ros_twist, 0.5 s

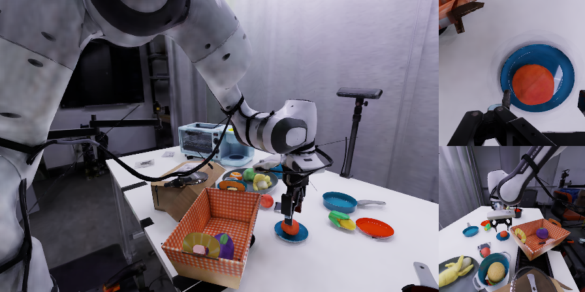R 620 -67 58, -1 -1 -100, 96 29 -1, 76. Camera 117 -400 446, 56 78 -27, 80 -59 -4

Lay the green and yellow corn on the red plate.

twist: {linear: {x: 0.106, y: -0.031, z: 0.048}, angular: {x: -0.23, y: -0.03, z: -0.16}}
gripper: {position: 0.075}
